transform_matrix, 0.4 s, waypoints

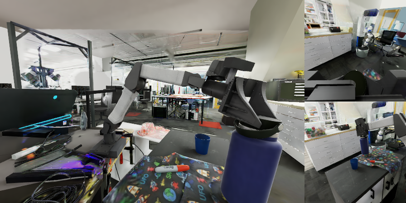R 520 -284 247, 35 -90 -24, -92 -38 8, 66. Camera 271 -539 319, -6 99 -11, 100 7 1
matrix: 0.159 -0.923 0.351 0.520 -0.196 -0.378 -0.905 -0.284 0.968 0.075 -0.241 0.247; gripper: 0.066

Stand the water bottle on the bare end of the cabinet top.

matrix: 0.004 -0.877 0.480 0.522 -0.132 -0.477 -0.869 -0.247 0.991 -0.060 -0.118 0.330; gripper: 0.026
